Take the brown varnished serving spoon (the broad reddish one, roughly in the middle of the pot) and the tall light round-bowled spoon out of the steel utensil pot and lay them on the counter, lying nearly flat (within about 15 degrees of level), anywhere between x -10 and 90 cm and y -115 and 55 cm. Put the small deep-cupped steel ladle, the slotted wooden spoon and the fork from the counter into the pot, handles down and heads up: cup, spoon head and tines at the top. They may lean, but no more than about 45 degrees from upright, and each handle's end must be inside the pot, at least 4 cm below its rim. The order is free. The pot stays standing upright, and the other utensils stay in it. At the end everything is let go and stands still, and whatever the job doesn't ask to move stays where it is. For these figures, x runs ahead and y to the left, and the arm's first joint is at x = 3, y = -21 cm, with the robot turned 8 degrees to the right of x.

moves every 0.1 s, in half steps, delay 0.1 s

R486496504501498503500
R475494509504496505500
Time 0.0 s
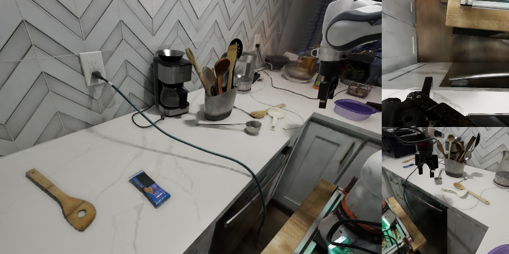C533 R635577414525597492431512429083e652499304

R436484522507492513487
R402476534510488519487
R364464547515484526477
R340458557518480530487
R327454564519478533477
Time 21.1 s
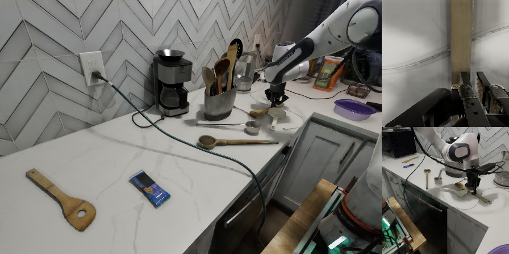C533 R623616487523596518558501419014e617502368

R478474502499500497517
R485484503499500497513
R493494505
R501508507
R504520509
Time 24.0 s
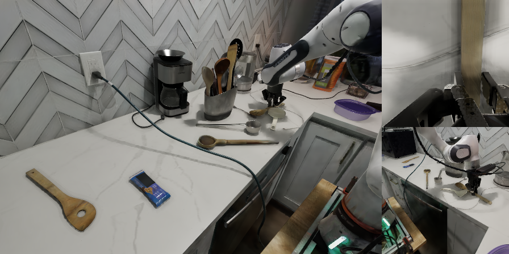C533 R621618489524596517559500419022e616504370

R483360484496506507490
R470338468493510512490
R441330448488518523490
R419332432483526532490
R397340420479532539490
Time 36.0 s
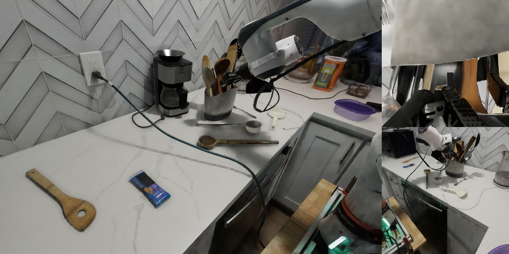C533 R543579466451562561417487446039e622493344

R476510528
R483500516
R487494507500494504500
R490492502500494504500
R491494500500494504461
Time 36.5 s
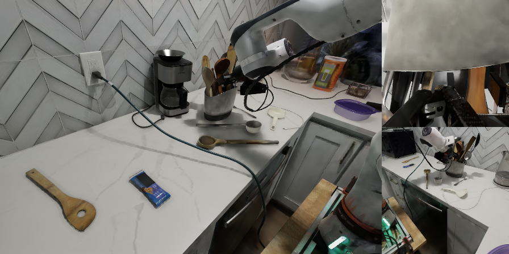C533 R540581470452562562416489446039e615495348

R492494498501496503461
R495494497501496503465
R496496498499498502474
R499498497499498502479
R499498497499498502480
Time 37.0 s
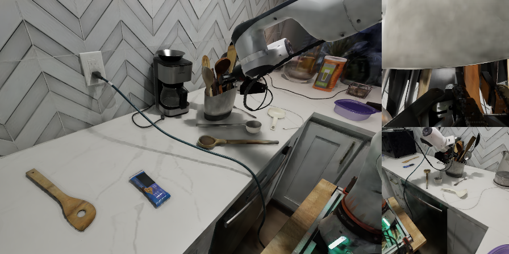C533 R539581471450562561417488445020e615495348

R501498498500498500480
hold
hold
hold
hold
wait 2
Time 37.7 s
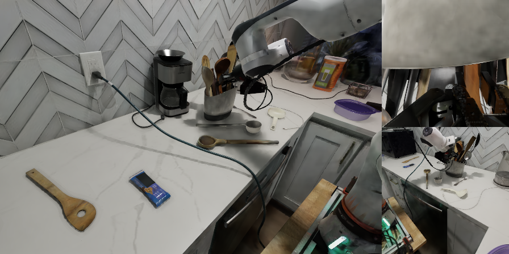C533 R539581471449562560418487444020e616495348

hold
R502500496
R502502496
R502504496
R503504495
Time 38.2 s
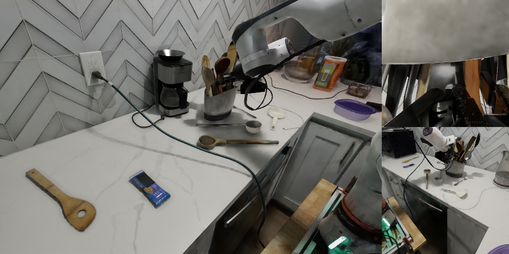C533 R539580471449561561418488444020e616495348

R502504496
R500502496
hold
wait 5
R502496501
R501490503
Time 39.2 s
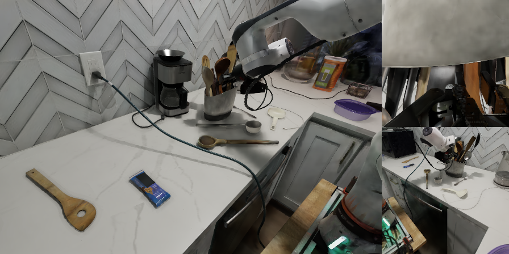C533 R539581470449562560418487444020e616495347

R500472504502502501490
R499456506
R498424508505502503490
R499402506507502504490
R501380503509502505490
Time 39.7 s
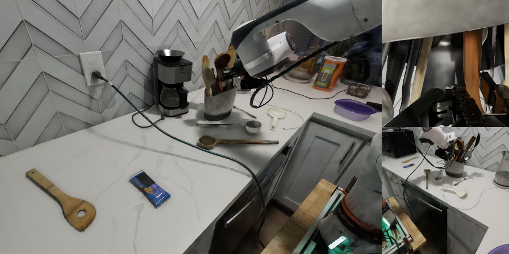C533 R538574472450561561418489444020e619494346

R504366500510502507490
R509358500510502507490
R509354500508502506490
R523370503501502503490
R536386508496504500490
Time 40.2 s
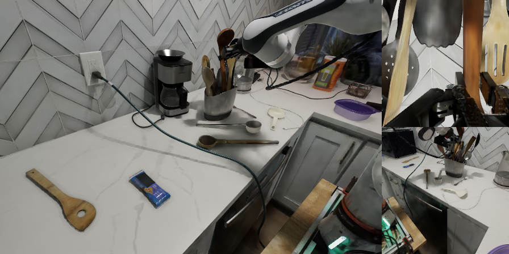C533 R538549472448555566418490443020e627492338

R568422516488510493490
R594452523479514489490
R626496527468520483490
R649524527458524480490
R656548527451530481490
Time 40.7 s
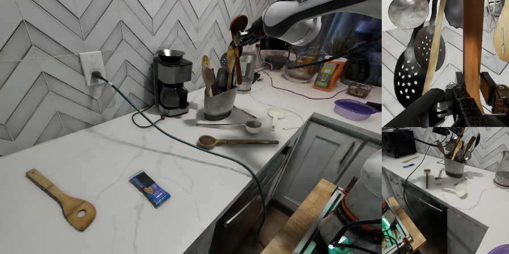C533 R554539472457565562414491450020e631492328

R657560525448534483490
R651572524444540486490
R645580525442544489490
R641588530441546491490
R638592535441546491490
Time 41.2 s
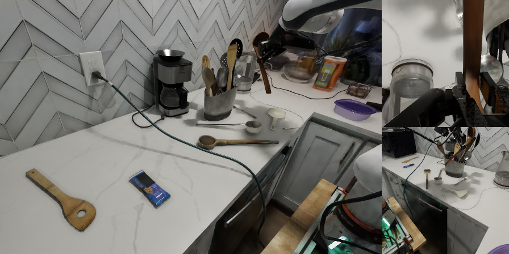C533 R585554471479588543404489476020e631492329

R636596539439546490490
R635596540439546490490
R634598542441546491490
R633600544444544495490
R631606547449542498490
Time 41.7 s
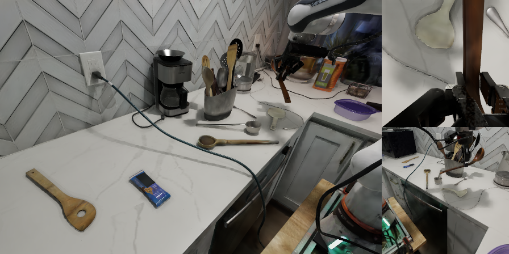C533 R613573470494599511401493509020e630493344

R630610549454540501490
R623616550461538504490
R616618551466536509490
R596616549471532512490
R579614547476530512490
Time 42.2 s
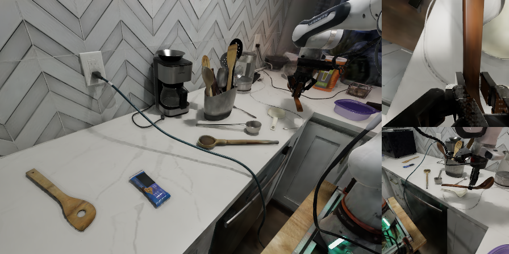C533 R641595472496599485406501534020e631499365

R551602545483520511490
R527594544488514510490
R503572540494508508490
R491556538498504508490
R487534536502502508490
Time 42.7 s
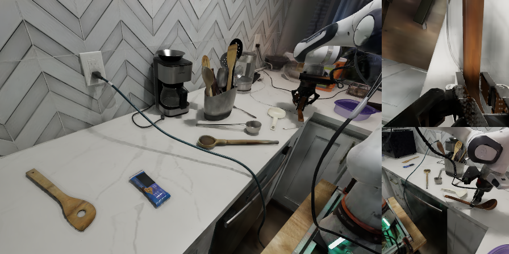C533 R652613474491596474410504544020e634507379

R487522536505502507490
R488512535505502507490
R488508535505502507490
R489508533505502507530
R489508533505502507530
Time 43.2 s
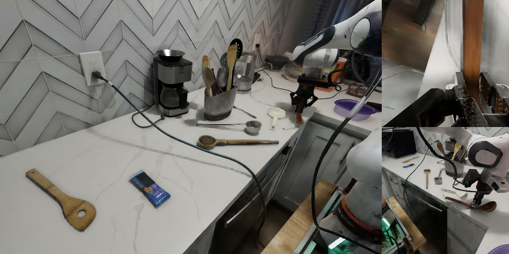C533 R651616474491596474411504545020e634509381

R489508533505502507530
R489508533503502506521
R494508528504500505513
R498508521
R498506512
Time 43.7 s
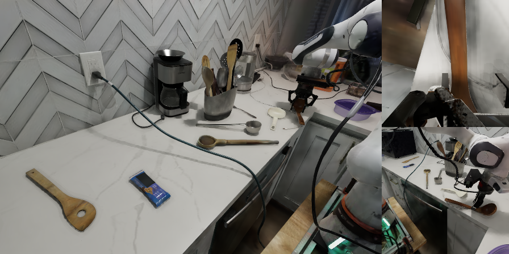C533 R650616477488596476411501546050e634510382

R498504504
R498500499
hold
R499496497
R500496496
